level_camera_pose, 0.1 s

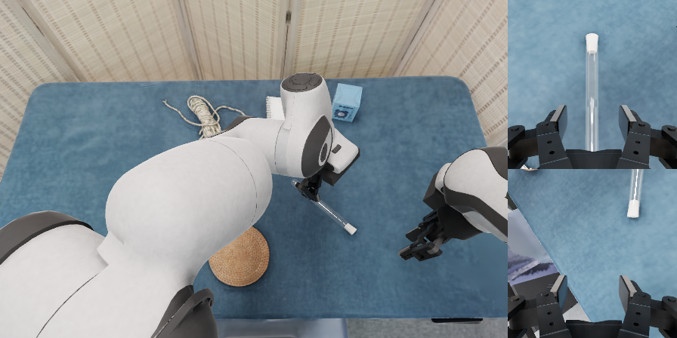R 319 700 134, -38 90 -21, 57 40 72, 50. L 160 761 281, 26 94 -24, -69 0 -73, 50. Camera 871, -1 92 40, 100 1 0
R580675283462590479557540572050 L540690320526594476431500427050

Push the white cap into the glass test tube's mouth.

done
